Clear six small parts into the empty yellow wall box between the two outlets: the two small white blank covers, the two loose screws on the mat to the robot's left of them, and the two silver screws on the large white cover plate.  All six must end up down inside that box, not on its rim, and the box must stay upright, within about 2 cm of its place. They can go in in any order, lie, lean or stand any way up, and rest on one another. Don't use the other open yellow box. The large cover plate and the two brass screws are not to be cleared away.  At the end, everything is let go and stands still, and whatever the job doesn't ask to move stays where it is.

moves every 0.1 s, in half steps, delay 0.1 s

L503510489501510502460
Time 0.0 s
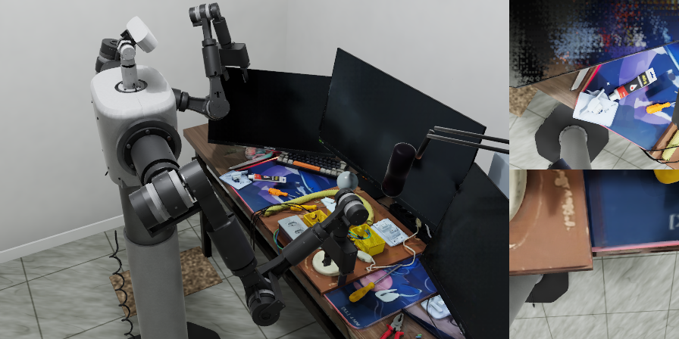C534 R565801557498600499539500408080e507781523 L486729748524596512587484454080e469737703

L507518475503520503460
L512536455504534507460
L516550439505548509466
L517562428505556511479
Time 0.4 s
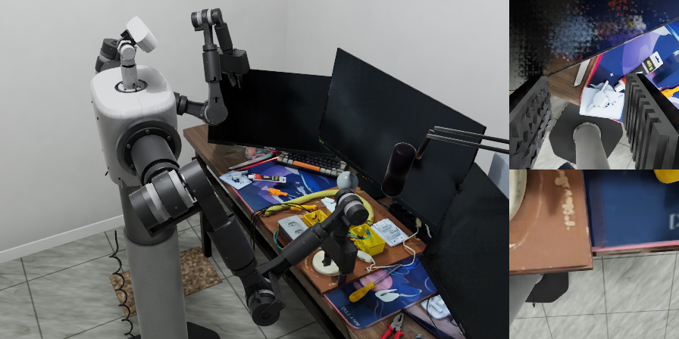C534 R565801557498600499539500408080e507781523 L488735742523597509577488437026e466741699

L515568425505560511492
L515578425503556512500
L514588427503552512500e444574471
L509600433501544512500e434580480
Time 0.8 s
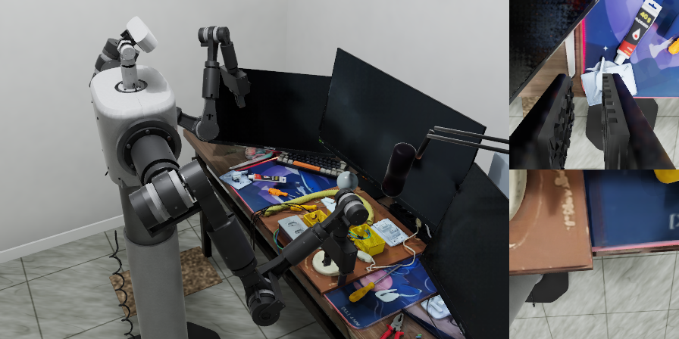C534 R565801557498600499539500408080e507781523 L491749726519598503545494411013e458753688

L503610447504536513500
L501616452502530514500
L499622454500524515500e425566480
L499622454500522513500e426564497
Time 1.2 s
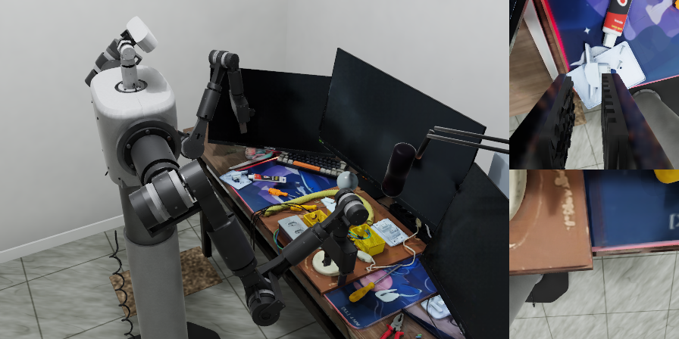C534 R565801557498600499539500408080e507781523 L493772716512599501522498402013e444767682

L495622462500522515500
L495612462500520515500
L497602461499518511500e447536503
L497574470498512507500e461530518
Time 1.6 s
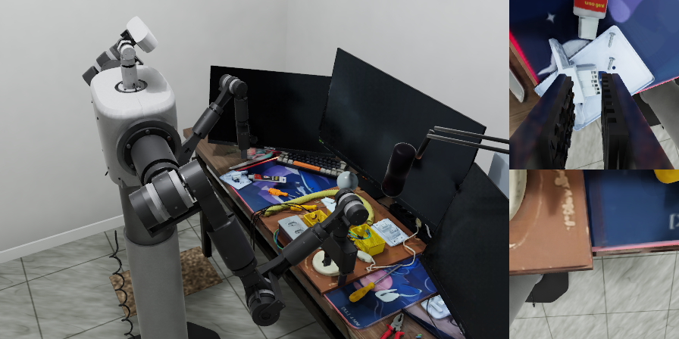C534 R565801557498600499539500408080e507781523 L493796708503600500507500400013e432777680

L496550487502508506500
L500524492
L500506494
L501500496
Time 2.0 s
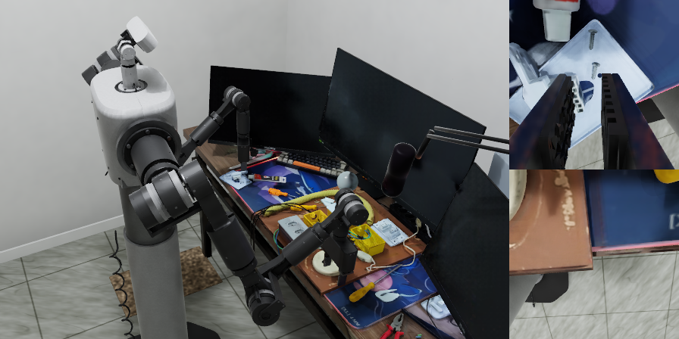C534 R565801557498600499539500408080e507781523 L493805705500600500503500400013e426781681

L501500496
L503498495
L501500498
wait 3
L499514496
L494528495500498500500
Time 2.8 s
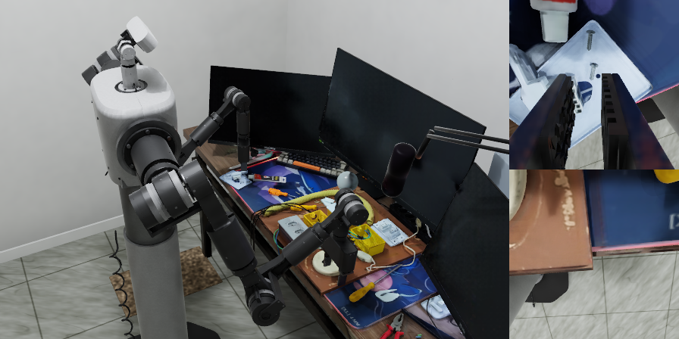C534 R565801557498600499539500408080e507781523 L493805705500600500502500400013e426781681

L492542494
L492552494499498502500e470516505
L493544496e476514509
L496534501
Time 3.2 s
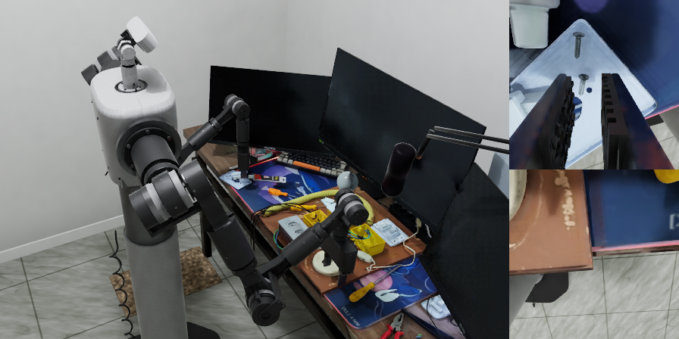C534 R565801557498600499539500408080e507781523 L492813704500600500504500400013e422783680

L498518501
L498504499
hold
hold
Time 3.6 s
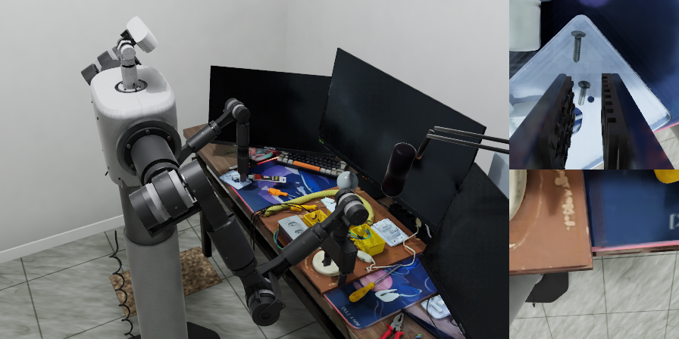C534 R565801557498600499539500408080e507781523 L492817704500600500504500400013e420784680

L501502502
L499504502
L498506501501500498500
L498506501
L498504501
L498504501
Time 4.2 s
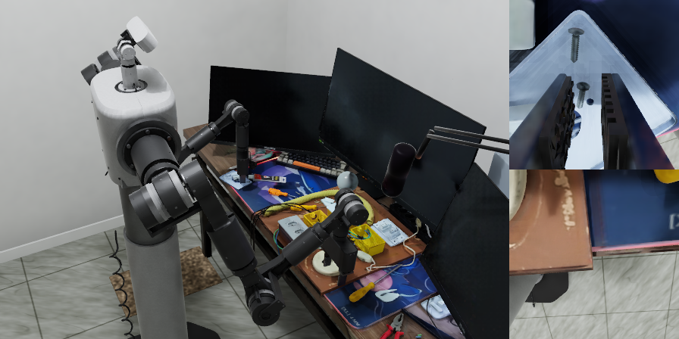C534 R565801557498600499539500408080e507781523 L492818704500600500503500400013e419784680

L500504500
L500504500
L500504500
L500506500
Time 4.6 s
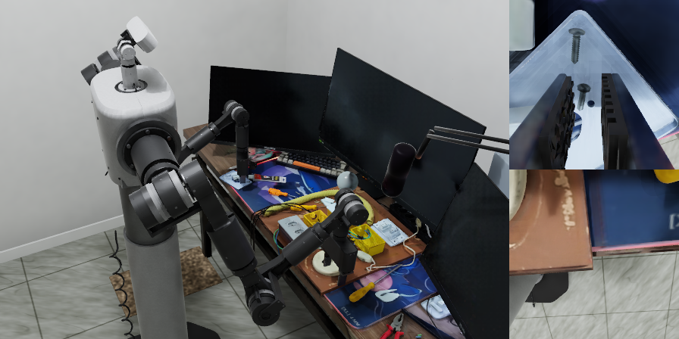C534 R565801557498600499539500408080e507781523 L492819704500600500503500400013e418784680

L500506500
L500504500
L500504500
L500506500
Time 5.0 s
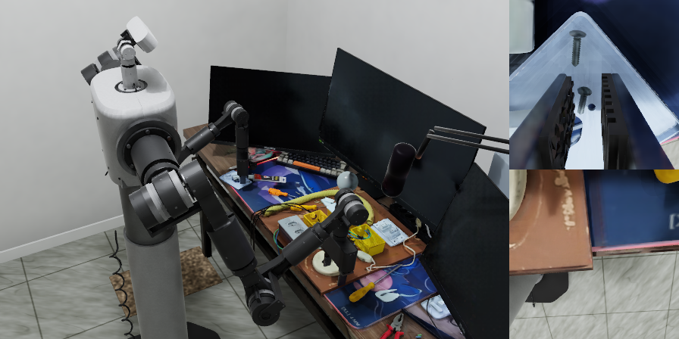C534 R565801557498600499539500408080e507781523 L492819704501600500504500400013e418785680

L498506501
L498506501
hold
L501504502
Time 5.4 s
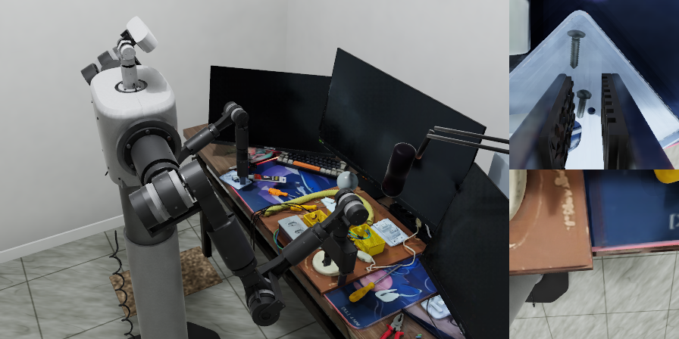C534 R565801557498600499539500408080e507781523 L492820704501600500503500400013e417785680

L500504500
L500504500
L500506500
L500506500
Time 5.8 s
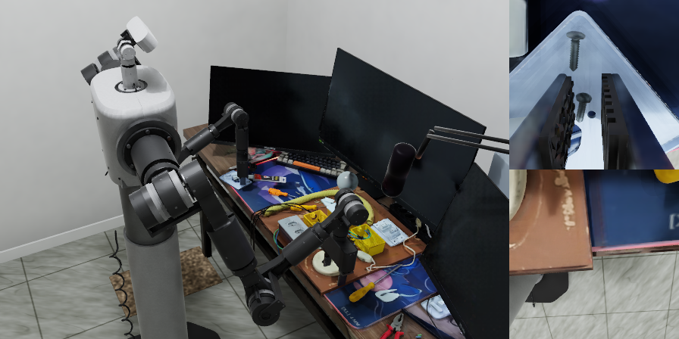C534 R565801557498600499539500408080e507781523 L492821704501600500503500400012e417785680

L500500500
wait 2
L500498500
L498496501
hold
L500498500500500500493
L500500500500500500493
hold
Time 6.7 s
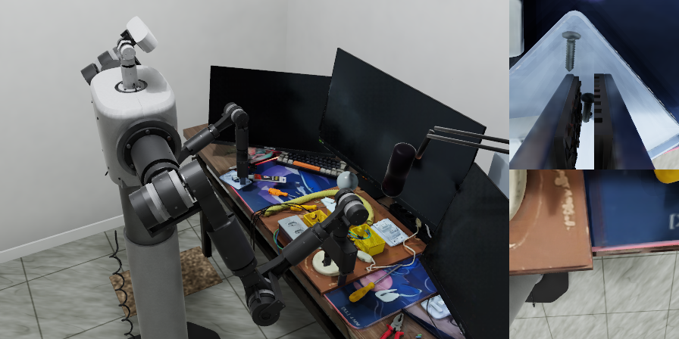C534 R565801557498600499539500408080e507781523 L492821704501600500503500400006e417785680

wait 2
L500500500500500500505
hold
L500482500
L500466500
L502462501
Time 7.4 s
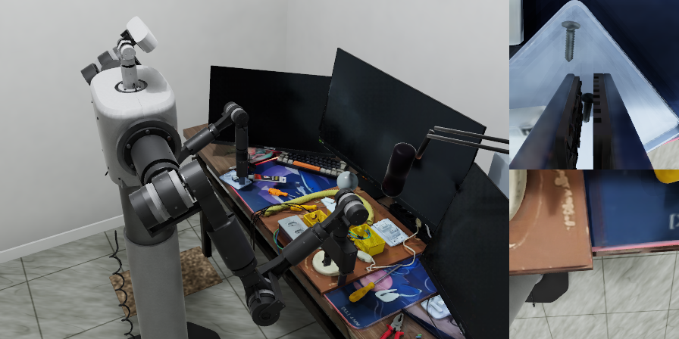C534 R565801557498600499539500408080e507781523 L491819704500600500504500400006e418785680

L502464501
L504478501
L504494501
hold
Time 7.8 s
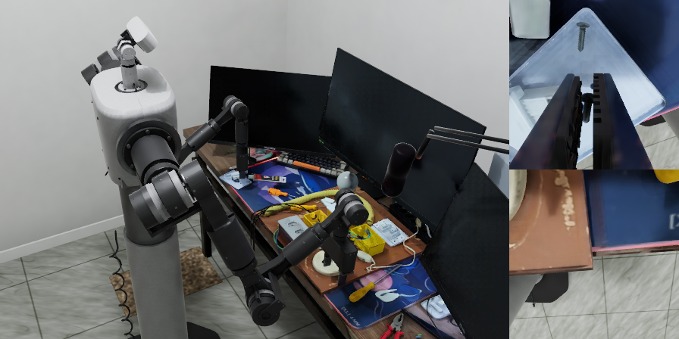C534 R565801557498600499539500408080e507781523 L491814704500600500504500400006e420784681

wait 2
L503480495499504498500
L506462492498506499500
L520438482496510495500
L531418472496516493500
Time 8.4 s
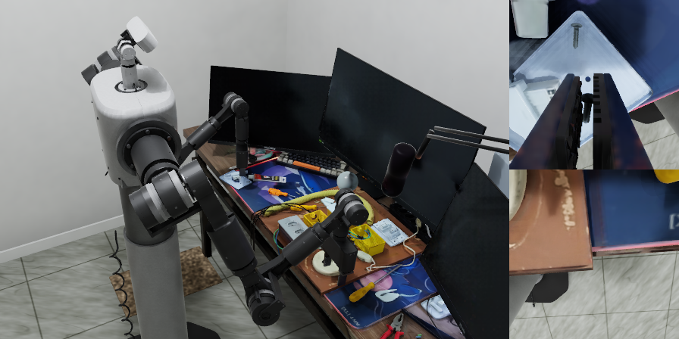C534 R565801557498600499539500408080e507781523 L492808703501600499500499400006e423782681

L549422454495522491500e554474513
L562432440494526487500e551472512
L572448431494528485500
L580464418492532486500
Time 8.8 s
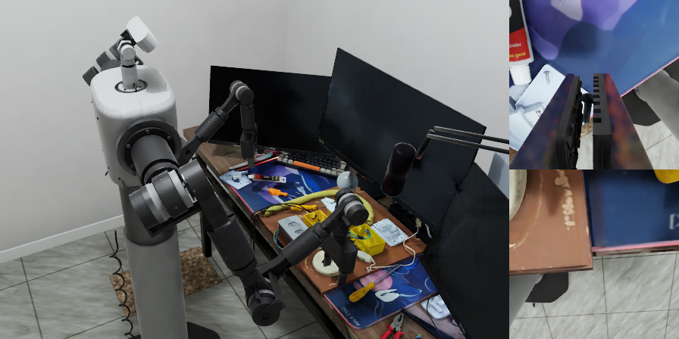C534 R565801557498600499539500408080e507781523 L502793692508599494483495402006e433777682

L581470412492534486500
L581470412494532485500e538472503
L580470410494532485500e539472513
L580472416497532482500
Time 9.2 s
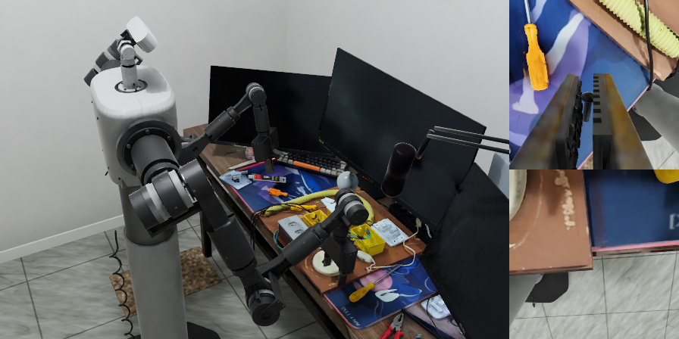C534 R565801557498600499539500408080e507781523 L520787672516597484458492409006e441770679

L580472416497530482500
L578472411495532483500e542462507
L578470411497532482500e544460516
L580472418501530481500
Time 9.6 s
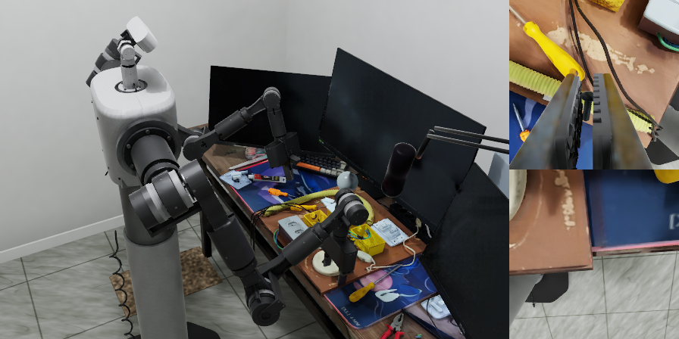C534 R565801557498600499539500408080e507781523 L537781653525594475437497423006e449763679

L576472424501528481500
L567474424499526484500
L549480446499518488500e532466518
L530486468502510491500e526476524
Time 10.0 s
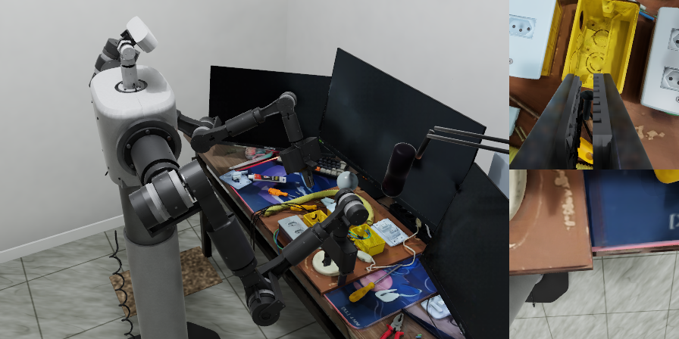C534 R565801557498600499539500408080e507781523 L552776637532590469423505437006e457754679

L516496489503504495500
L504498501
hold
hold
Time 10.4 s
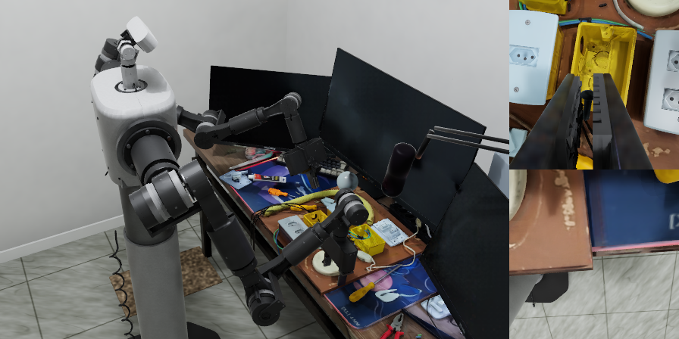C534 R565801557498600499539500408080e507781523 L555775634533589468421508439006e459752681

hold
L505518494502500499500
L511536486503500497500
L515568473507498496500
L521594465511496495500e493512498
L517608466509498495500e494512502
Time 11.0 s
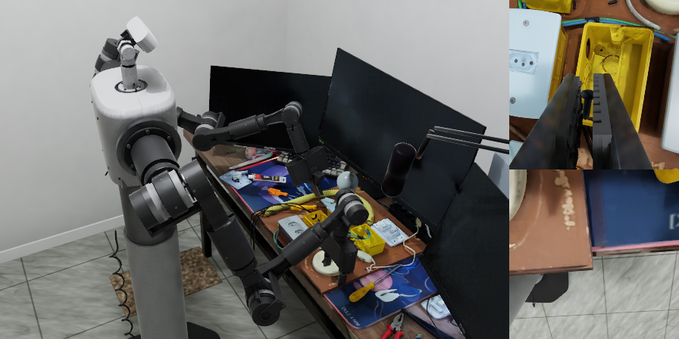C534 R565801557498600499539500408080e507781523 L559785630537589472422513439006e458753680

L516618477510500497500
L510594485
L501572496
L501550498
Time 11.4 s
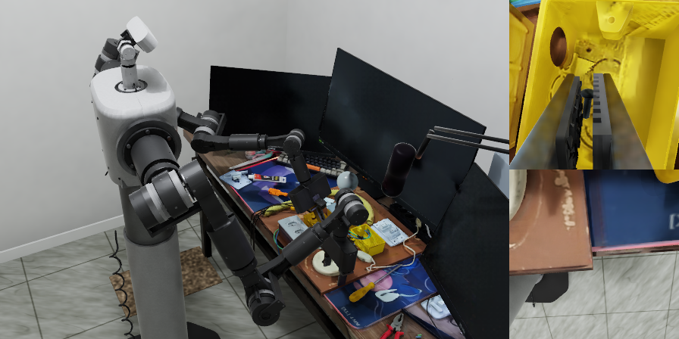C534 R565801557498600499539500408080e507781523 L562806625539589477423518439006e457755680

L502536499
L501518502
L498504501
hold
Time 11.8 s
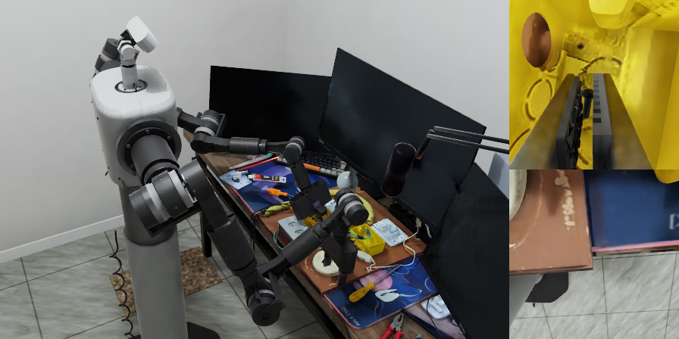C534 R565801557498600499539500408080e507781523 L563812625539589477423518439006e457755680

hold
L499500498500500500514
L500500500500500500505
hold
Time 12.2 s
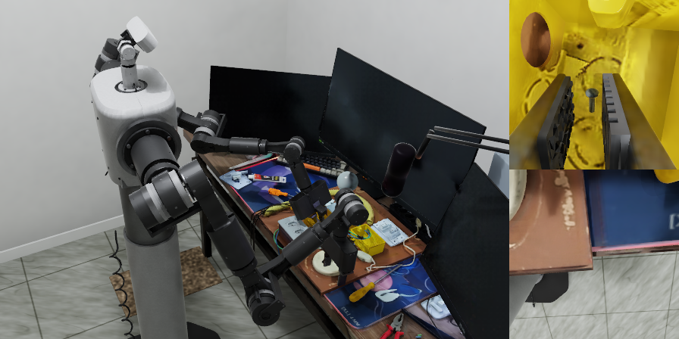C534 R565801557498600499539500408080e507781523 L563812625539589477423518439013e457755680

hold
hold
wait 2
L498480501
L498460501
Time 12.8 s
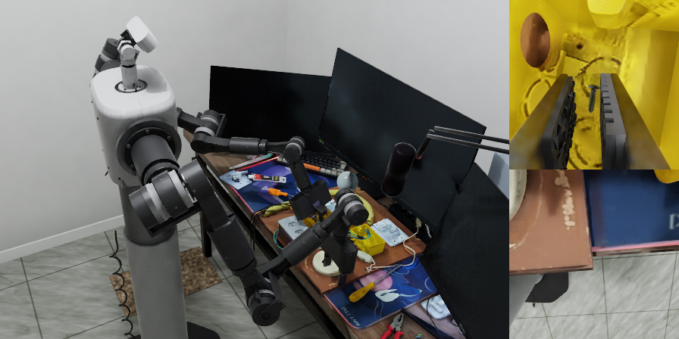C534 R565801557498600499539500408080e507781523 L562812625539589477423517439011e457755680

L492442509
L486430517
L474446533501496502500
L462464549502494506500e498518549
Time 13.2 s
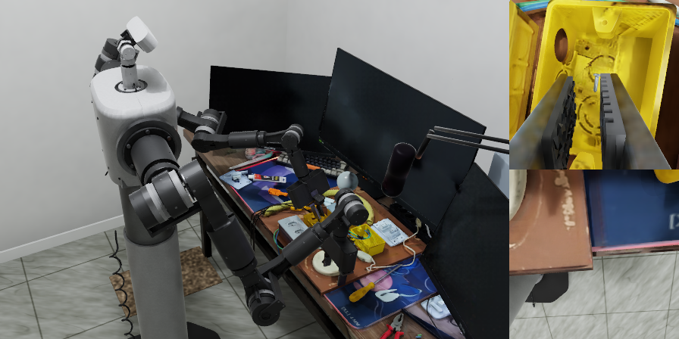C534 R565801557498600499539500408080e507781523 L559800627538590477423517439011e457756683

L444482571503492510500e487532562
L431494593505490511500
L424496597503490512500
L420498598501490512500
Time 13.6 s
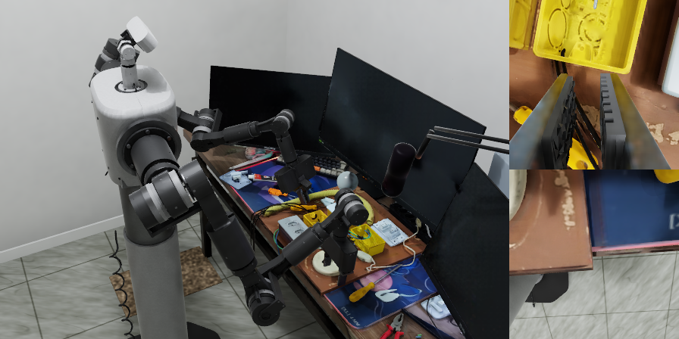C534 R565801557498600499539500408080e507781523 L546795642532593482425513435011e454763694

L419498601503490512500
L419498601503488512500
L421500600504484513500e456538527
L419500601504482515500e457534517
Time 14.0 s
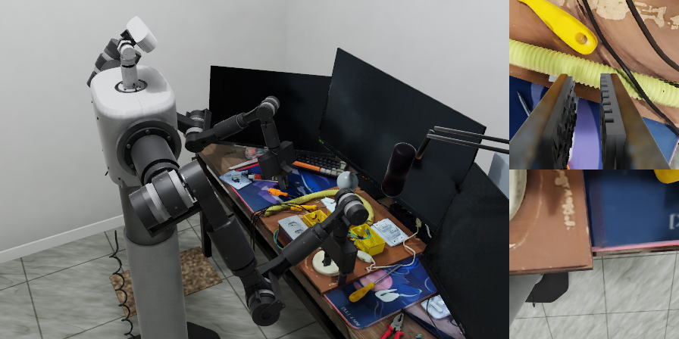C534 R565801557498600499539500408080e507781523 L529794664525596486430508429011e446771706

L421496592501470516500
L423498593501462518500
L424496591503458518500e467524493
L424496591503456518500e467522480
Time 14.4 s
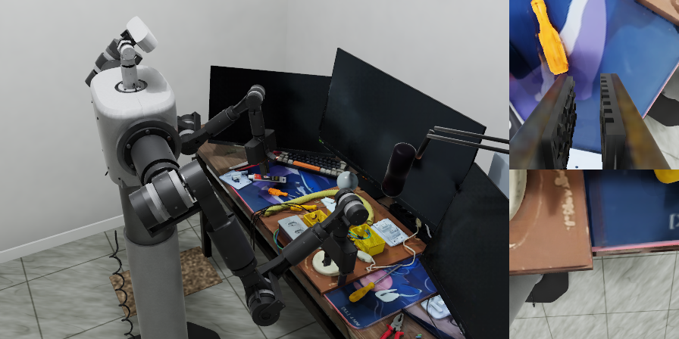C534 R565801557498600499539500408080e507781523 L511793684514599493449501414011e438776710

L431502572500460515500
L442508567503466512500
L457528552505474509500e469520480
L469546538504480507500e463522461
